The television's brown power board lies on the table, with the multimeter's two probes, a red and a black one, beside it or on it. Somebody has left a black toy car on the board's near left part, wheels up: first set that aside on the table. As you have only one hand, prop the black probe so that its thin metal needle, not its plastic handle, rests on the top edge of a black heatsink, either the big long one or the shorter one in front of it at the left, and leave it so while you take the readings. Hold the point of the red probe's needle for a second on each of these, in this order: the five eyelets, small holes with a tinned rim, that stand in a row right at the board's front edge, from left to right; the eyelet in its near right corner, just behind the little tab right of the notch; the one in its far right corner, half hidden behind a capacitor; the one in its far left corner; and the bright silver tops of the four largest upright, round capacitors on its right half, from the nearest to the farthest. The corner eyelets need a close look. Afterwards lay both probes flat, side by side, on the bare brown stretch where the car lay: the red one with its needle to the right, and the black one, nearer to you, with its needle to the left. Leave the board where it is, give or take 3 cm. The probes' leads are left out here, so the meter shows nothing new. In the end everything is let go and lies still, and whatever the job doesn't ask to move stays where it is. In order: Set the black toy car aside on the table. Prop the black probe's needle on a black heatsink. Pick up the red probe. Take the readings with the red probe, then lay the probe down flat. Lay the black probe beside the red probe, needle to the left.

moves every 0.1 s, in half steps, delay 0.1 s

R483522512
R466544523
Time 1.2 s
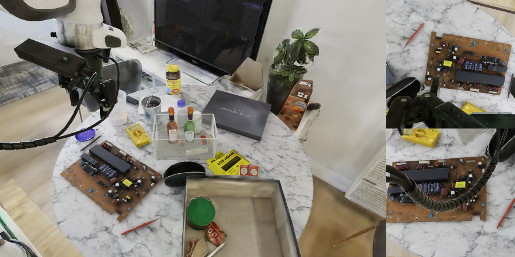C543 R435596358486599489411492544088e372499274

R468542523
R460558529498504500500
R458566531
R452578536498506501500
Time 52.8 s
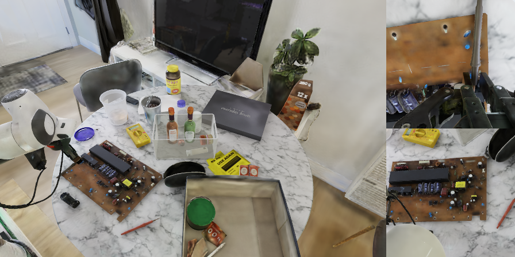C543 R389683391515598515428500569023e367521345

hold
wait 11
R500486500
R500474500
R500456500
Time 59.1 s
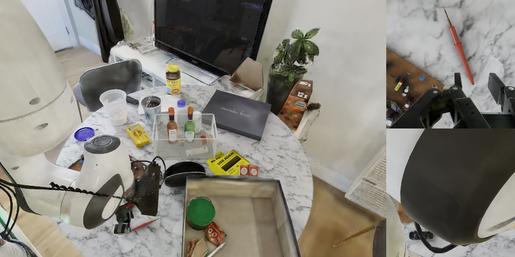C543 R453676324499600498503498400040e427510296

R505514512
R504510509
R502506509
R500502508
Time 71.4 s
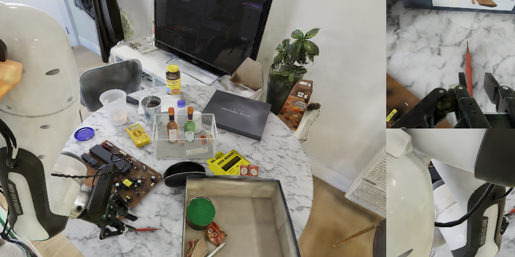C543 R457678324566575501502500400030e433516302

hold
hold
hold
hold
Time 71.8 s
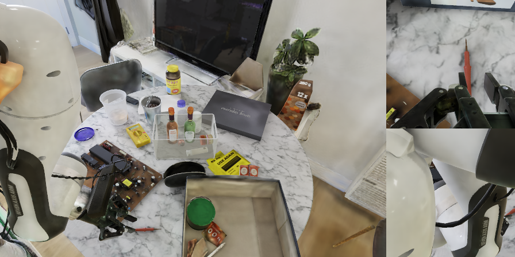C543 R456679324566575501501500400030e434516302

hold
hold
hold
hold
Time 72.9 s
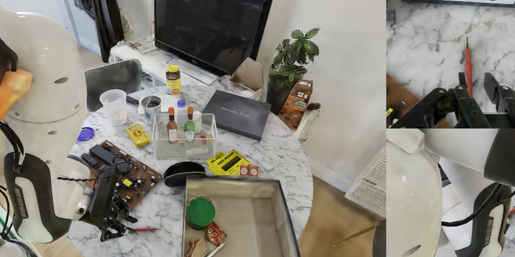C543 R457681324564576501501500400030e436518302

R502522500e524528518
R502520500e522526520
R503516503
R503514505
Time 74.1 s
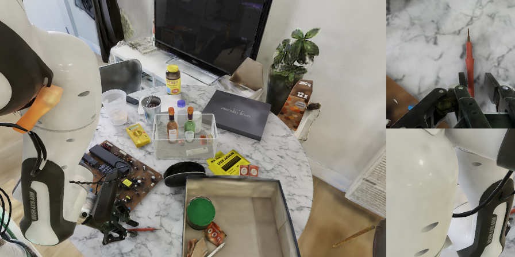C543 R457687324565576500502498400030e441523306

hold
hold
hold
hold
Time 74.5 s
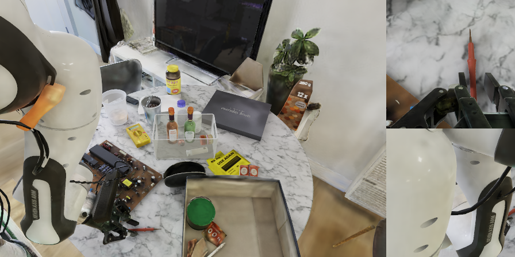C543 R457687324565576501502499400030e441524307

hold
hold
R500502500
hold
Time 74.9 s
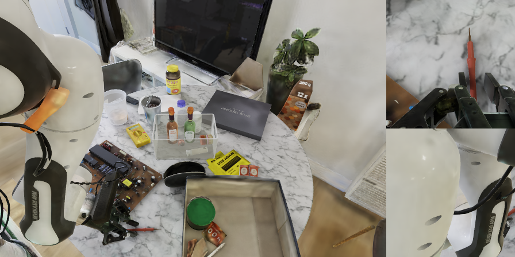C543 R457687324566575501501500400030e442525307

hold
hold
hold
hold
R500502500
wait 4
R500504500
R500504500
R500504500
R500504500
R498504500
R498504500
R498504500
R498504500
R498504500
R498504500
R498504500500500502470
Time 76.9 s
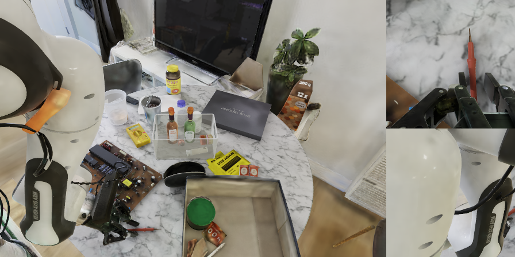C543 R457687324566575501502500400030e442525307

R498504500500500502470
R499504498500500502473
R497506497500500502483
R496506499500500502492
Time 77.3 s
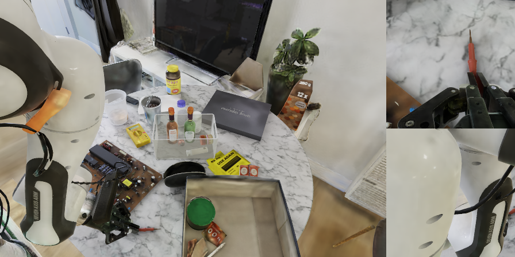C543 R457687324567574501502500400008e442525307

R496506499500500502493
R496506499500500502493
R496506499
R496506499
R496506499
R496506499
R496506499
R496506499
R496506499
R496506499
R496506499
R496506499
R496506499
R496506499
R496494499
R496482499
R482456506501502506493
R470432515500504508493
R450420529501508513493
R438412534501510515493
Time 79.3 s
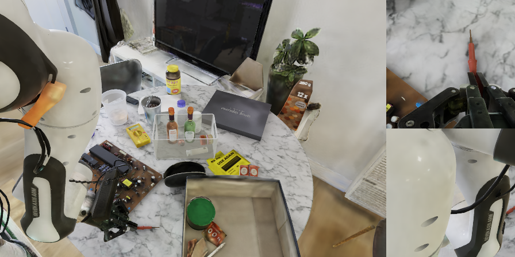C543 R455686327564577501501501400007e439522308

R430412534501510515493
R450426519498506508493e376420511
R448436518498506508493e381432514
R439444522498506510493
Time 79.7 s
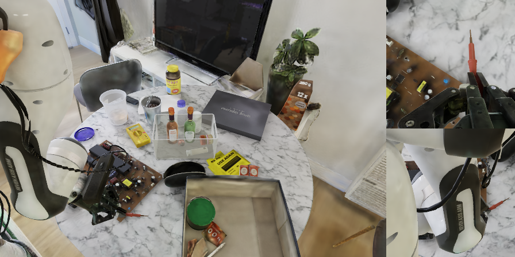C543 R446678334557582500495503400007e427513309

R426448535499508514493
R444454528500506510493
R444456528498506510493
R440460529497506512493
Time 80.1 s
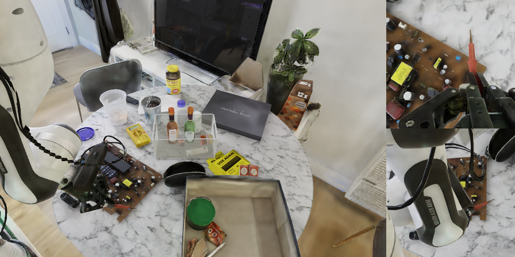C543 R436675340550587498490503401007e418508312

R428460536496508516493
R446464528498504510493
R446466534500504510493
R442468537499506512493
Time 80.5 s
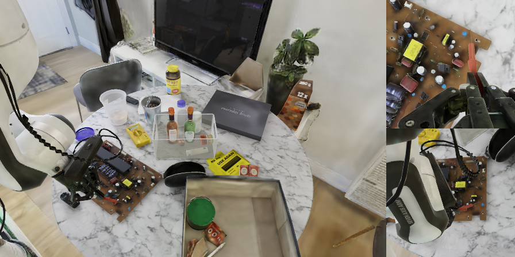C543 R426672345542591495485502401007e411506313

R430470545499508514493
R449472539500504510493
R448472543502504511493
R444476546501506513493
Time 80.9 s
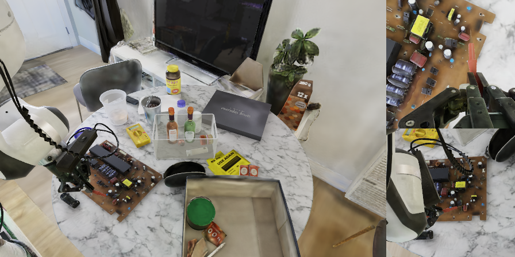C543 R416671350534594493479500402007e407505315

R434476552501508515493
R450478544502504511493
R446480546502504511493
R441482548501504513493
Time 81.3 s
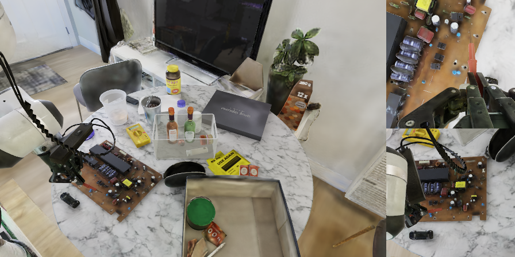C543 R407669356527596491473498404007e404504316

R429484555500506516493
R444486544501504515493
R439490547498506516493
R435494548498508518493
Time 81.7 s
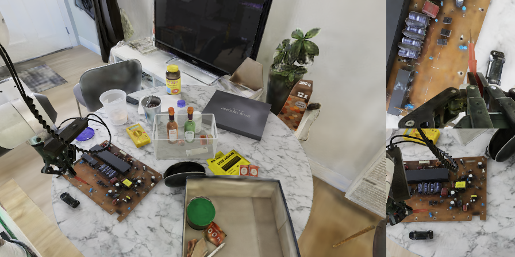C543 R398668363520597490469497405007e403505317

R425496556497508520493e517516525
R440498545497504514493e513512522
R438500545497506514493
R438502545494508515493
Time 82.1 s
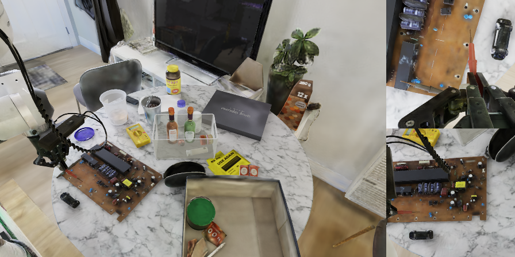C543 R388668370511599489465494407007e406507320

R437502547494510515493
R442506546494510515493
R447506541495508513493
R455506534495508511493
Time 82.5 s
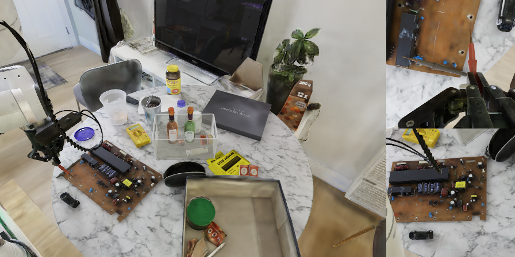C543 R379669376503599488462490408007e411510325

R467504527496508509493
R474506523497506505493
R483506519497506503493
R486506517
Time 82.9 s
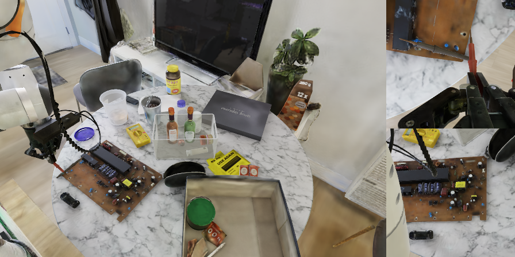C543 R373670379497599487460486410007e415515329

R490504514
R495504511
R502504511
R506504510
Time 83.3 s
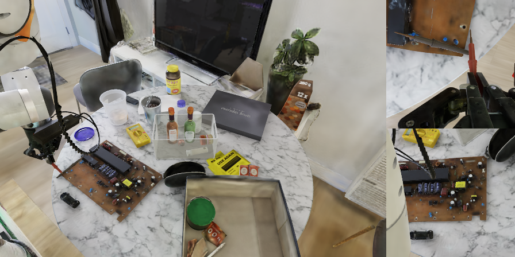C543 R371672380495599485458485410007e416517331

R508502510
R508502510
R505500512
R505498512
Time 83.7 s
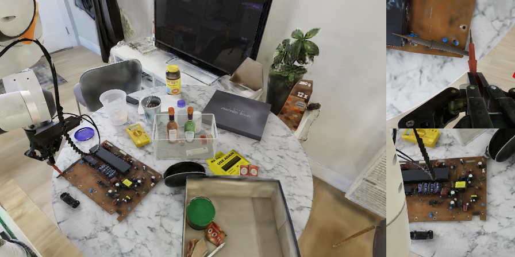C543 R371674379495599485458484411007e416518333

R505496512
R505494512
R507492512
R507492512
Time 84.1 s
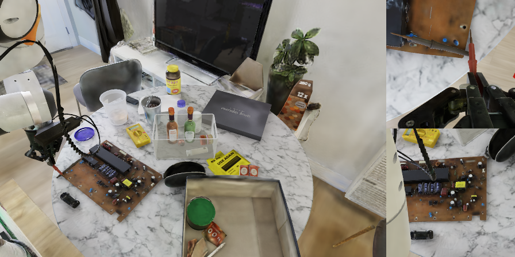C543 R371674380495599485458484411007e417519333

R506492510
R507492506
R506494501
R506494499
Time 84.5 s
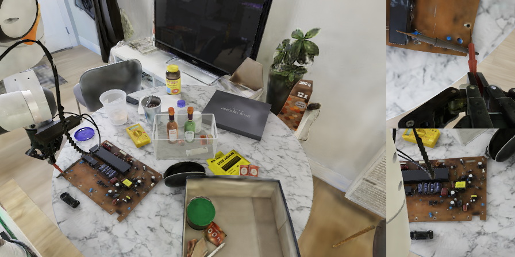C543 R371674381495599485458485410007e416519334

R505494497
R505496497
R501496496
R499498496
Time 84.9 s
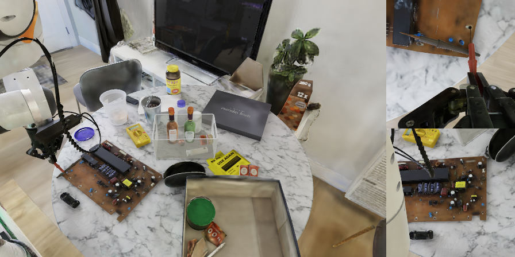C543 R372674382497599486458486410007e416518333

R497498495
R498500493
R498500493
R499500496
